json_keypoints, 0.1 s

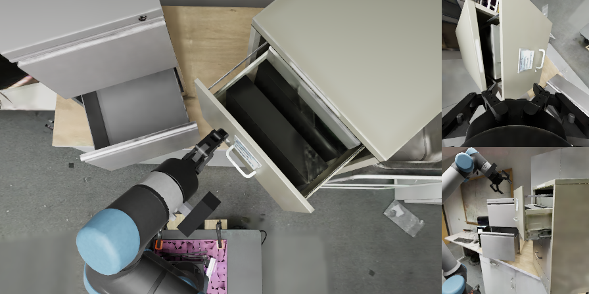R 399 -121 754, 56 -45 -69, -49 49 -72, 85. Camera 290 -143 1414, 17 0 -99, 0 -100 0
{"arm": {"points": [331.8, -66.4, 836.9, 424.8, -146.8, 791.5, 373.5, -95.0, 716.0]}}

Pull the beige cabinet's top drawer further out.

{"arm": {"points": [332.6, -108.5, 868.9, 409.9, -199.1, 814.3, 359.0, -139.5, 744.4]}}
